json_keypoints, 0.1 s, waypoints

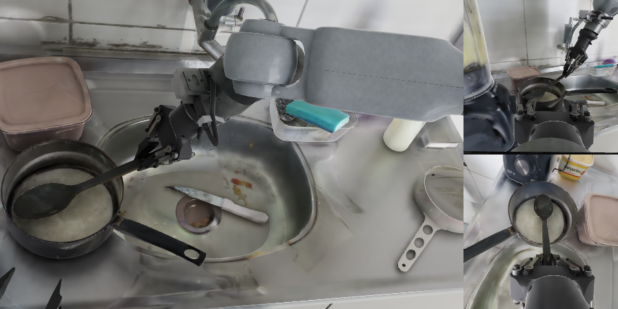R 516 116 231, 7 43 -90, 95 26 20, 19. L 305 265 269, 90 -30 -31, -31 -95 0, 62. Camera -2 203 976, 56 -26 -78, -15 -97 21
{"right": {"points": [507.3, 65.2, 339.3, 498.0, 111.3, 227.2, 534.5, 121.2, 234.9]}, "left": {"points": [196.3, 300.7, 306.4, 291.9, 226.1, 269.1, 317.5, 304.3, 269.1]}}

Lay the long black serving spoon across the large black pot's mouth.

{"right": {"points": [491.5, 45.5, 351.4, 494.7, 107.1, 248.0, 514.2, 109.2, 251.8]}, "left": {"points": [195.5, 301.2, 306.1, 291.1, 226.8, 268.7, 316.6, 304.4, 268.8]}}
